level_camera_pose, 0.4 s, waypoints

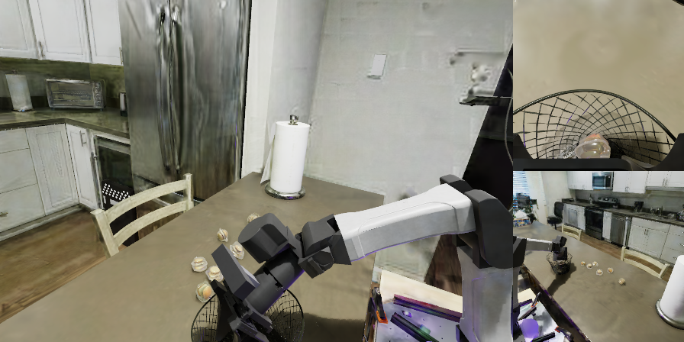R -18 453 327, -68 64 -36, -47 0 88, 51. Camera 499, 2 35 94, 100 -7 0
R495613332432564464453500588051

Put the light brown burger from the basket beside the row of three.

R494618329430562464454500589052
